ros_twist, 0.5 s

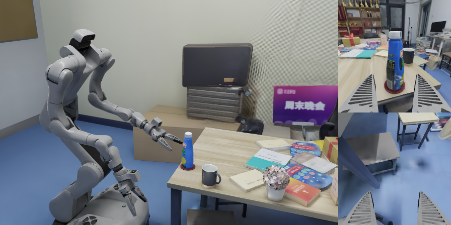R 437 -249 -106, 50 -3 -87, -1 -100 2, 119. L 524 100 114, 91 -28 -30, -30 -96 0, 107. Base. Camera 1028 -1460 930, -31 89 -34, 94 33 0

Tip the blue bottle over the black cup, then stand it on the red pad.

finished: true
